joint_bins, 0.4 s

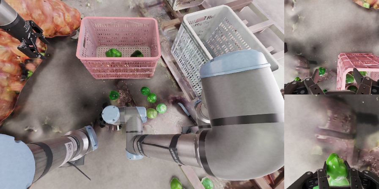R joints -2 -115 -122 -34 90 -4, 156 100 91, 1 -1 -100, 100 2 1, 44. L joints -70 -85 -100 -86 86 -70, 470 400 422, 0 -7 -100, 100 0 0, 84. Camera 70 4 905, 31 -8 -95, -8 -99 6

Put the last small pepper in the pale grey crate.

128 129 129 126 128 128 12 128 128 128 128 128 128 245
